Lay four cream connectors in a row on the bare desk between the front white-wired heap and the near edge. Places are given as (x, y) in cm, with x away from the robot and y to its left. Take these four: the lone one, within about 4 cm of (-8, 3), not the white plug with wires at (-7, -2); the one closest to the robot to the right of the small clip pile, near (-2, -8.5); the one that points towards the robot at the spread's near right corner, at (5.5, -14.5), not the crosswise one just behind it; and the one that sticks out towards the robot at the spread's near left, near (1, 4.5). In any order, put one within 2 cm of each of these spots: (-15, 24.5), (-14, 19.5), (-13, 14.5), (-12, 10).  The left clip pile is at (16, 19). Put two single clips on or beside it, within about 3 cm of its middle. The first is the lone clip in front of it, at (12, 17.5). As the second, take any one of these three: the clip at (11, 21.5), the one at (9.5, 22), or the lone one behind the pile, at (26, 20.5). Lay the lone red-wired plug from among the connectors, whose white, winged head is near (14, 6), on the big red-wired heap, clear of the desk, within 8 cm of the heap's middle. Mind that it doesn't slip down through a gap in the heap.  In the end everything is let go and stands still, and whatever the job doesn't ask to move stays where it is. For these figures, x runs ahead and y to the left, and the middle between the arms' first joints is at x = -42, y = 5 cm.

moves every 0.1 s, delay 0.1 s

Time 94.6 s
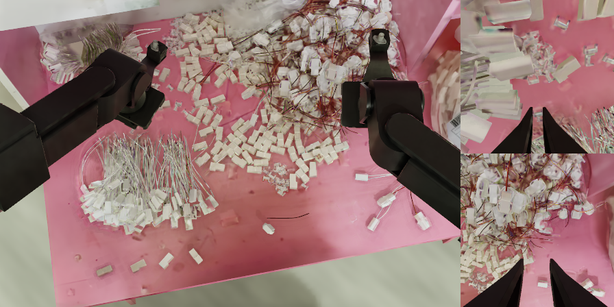C571 R555738349500593536600501499029e606682279 L462760353499600502587501450011e416676300

L496475504508515502500
L498476510509514502500
L503476516509514501500
L510484518508514501500
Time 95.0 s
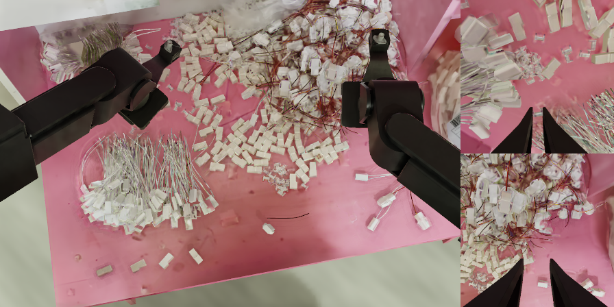C571 R555738349500593536600501499029e606682279 L464754355499599513574510433011e414671301

L510490519508512502500
L510494514505508502500
L509497512505508501500
L505499513507510501500e505500502
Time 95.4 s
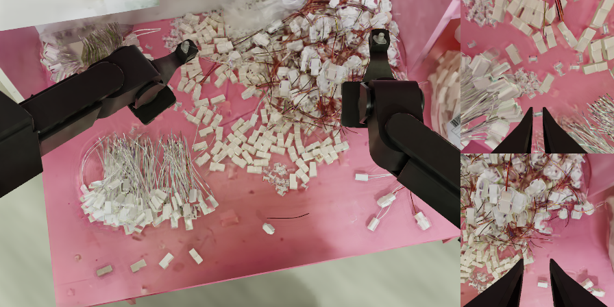C571 R555738349500593536600501499029e606682279 L468753359500598521561516423011e416669303

L501500511506508502500
L502502507503503500500
L503504503
L502505501
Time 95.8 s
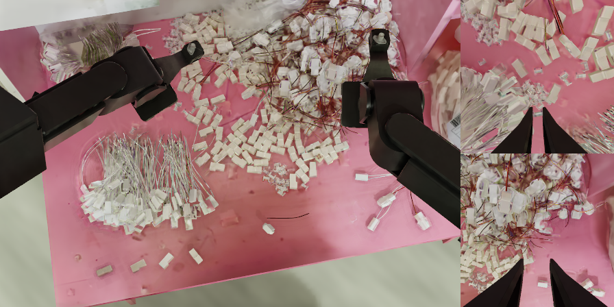C571 R555738349500593536600501499029e606682279 L469754363501596528554523419011e418669303

L500506499
L500505500
L501504500
L501504500
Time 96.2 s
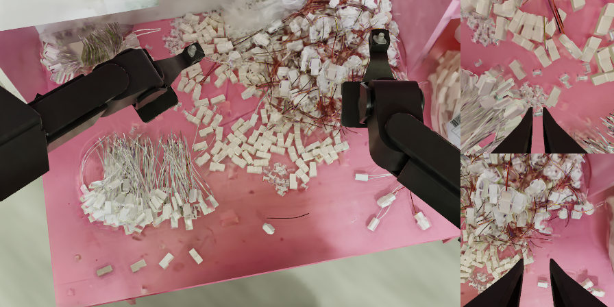C571 R555738349500593536600501499029e606682279 L469756363501596528554523419011e419670303

L501502500
hold
hold
hold
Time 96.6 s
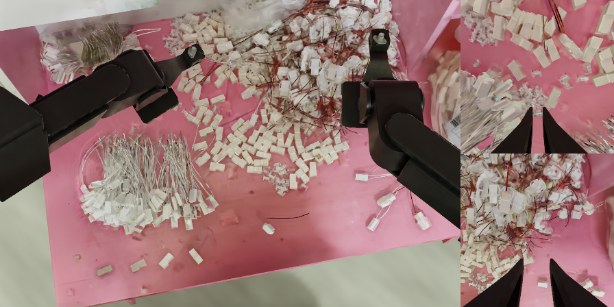C571 R555738349500593536600501499029e606682279 L469756363501596528554523419011e419671303

L502503501
L504505502
L503505501
L501506500
L499507500
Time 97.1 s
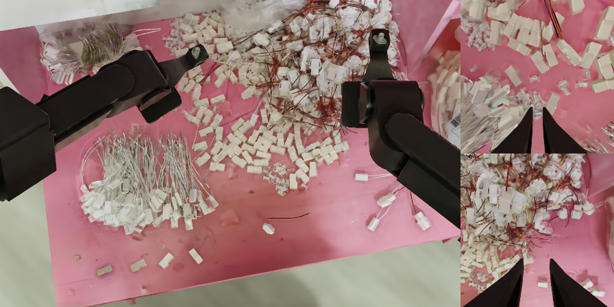C571 R555738349500593536600501499029e606682279 L470758363502596528554523419011e421671303

L499507500
L500505499
L500503499
hold
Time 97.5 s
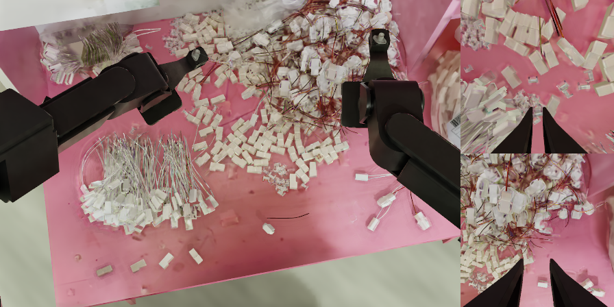C571 R555738349500593536600501499029e606682279 L470760363501596528554523419011e422672303

hold
hold
hold
L500500500499500500514
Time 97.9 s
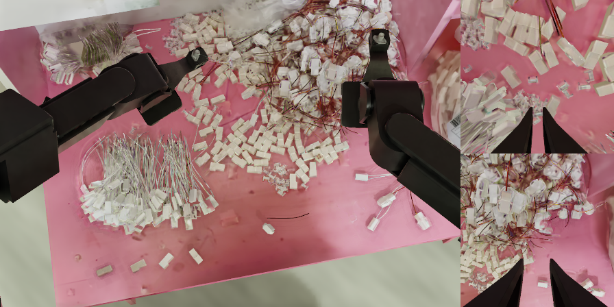C571 R555738349500593536600501499029e606682279 L470760363501596528554523419011e422673303

L500500500500500500509
L500494503
L500490504
L501479505
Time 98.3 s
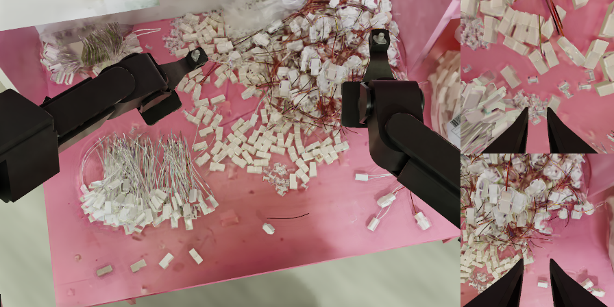C571 R555738349500593536600501499029e606682279 L470760363501596528554523419020e422672303

L500469505
L500453502502494493500
L492445500503488488500
L481457488503488488500
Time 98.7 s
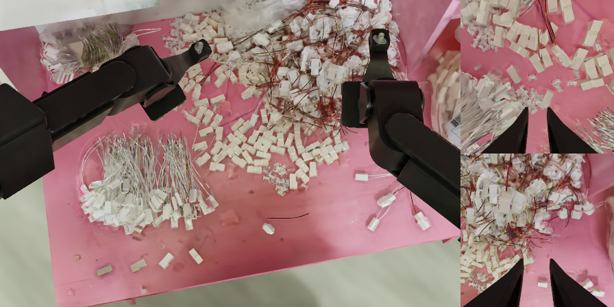C571 R555738349500593536600501499029e606682279 L471751362503596527559520421020e418669303

L479471478503490490500
L482479469501493490500e454505471
L491488476500497493500e470507478
L488495476500495493500
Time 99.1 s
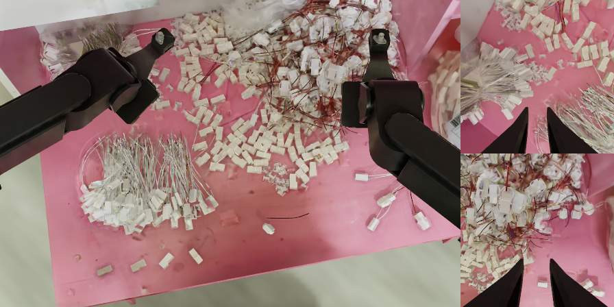C571 R555738349500593536600501499029e606682279 L464741355511595530571514431020e401668295

L483493476502493493500
L478493471501493492500
L479496475500494494500
L488494481501495494500
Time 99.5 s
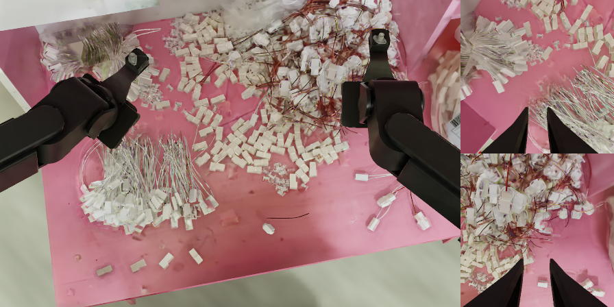C571 R555738349500593536600501499029e606682279 L457741346515593532578509438020e391671287

L492492485501495494500
L489494486500496495500
L488495489500496496500
L489495492501496497500
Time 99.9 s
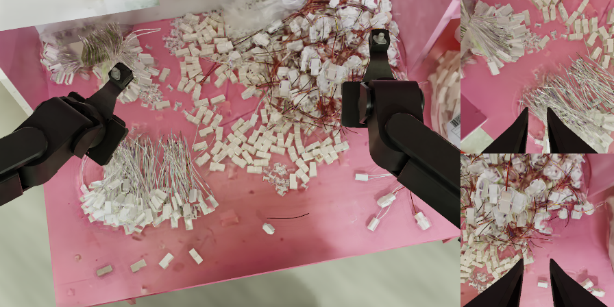C571 R555738349500593536600501499029e606682279 L455741340519592534581504442020e386672282

L492494493501497497500
L492495493500497497500
L490494493500496497500
L490494494501496497500
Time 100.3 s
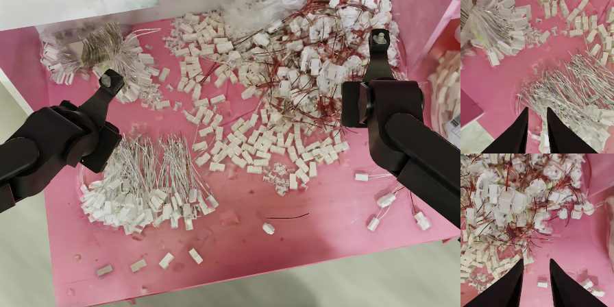C571 R555738349500593536600501499029e606682279 L453741338521591535583502445020e384672279

L492495495501498497500
L494495497
L494495500
L495494501
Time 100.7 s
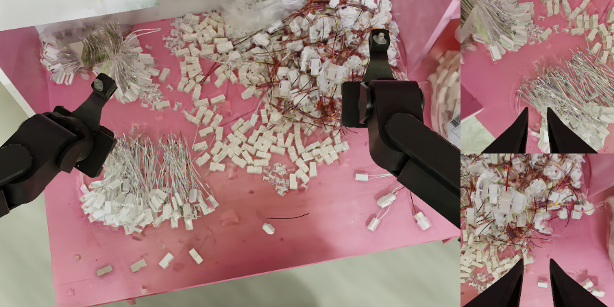C571 R555738349500593536600501499029e606682279 L452741337522591536585501447020e382672277

L495494500
L495494500
L495496500
L497498500
hold
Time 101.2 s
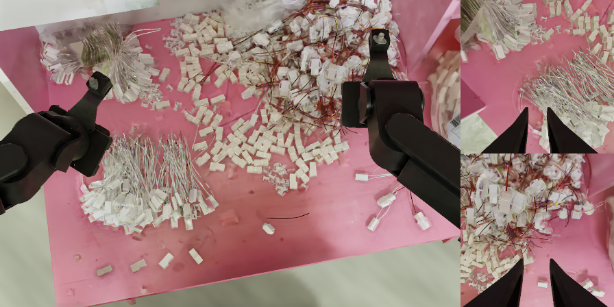C571 R555738349500593536600501499029e606682279 L451740337522590536585500447020e381672276

hold
hold
hold
hold
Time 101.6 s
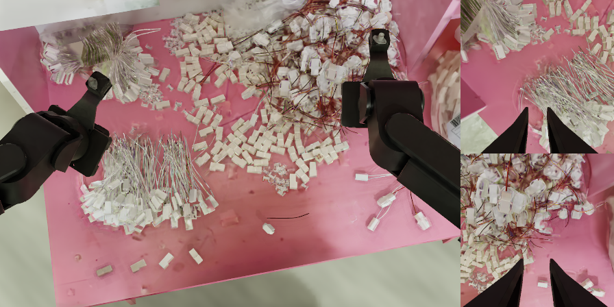C571 R555738349500593536600501499029e606682279 L451740337522590536585500448020e381672276

hold
hold
hold
hold
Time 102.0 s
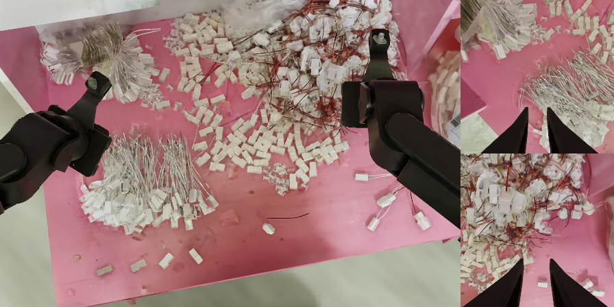C571 R555738349500593536600501499029e606682279 L451740337522590536585500448020e381671276

hold
hold
hold
hold
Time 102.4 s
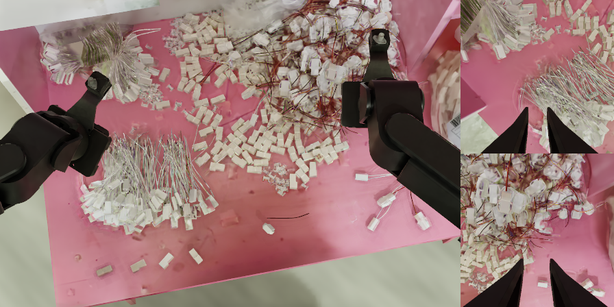C571 R555738349500593536600501499029e606682279 L451740337522590536585500448020e381671276

done
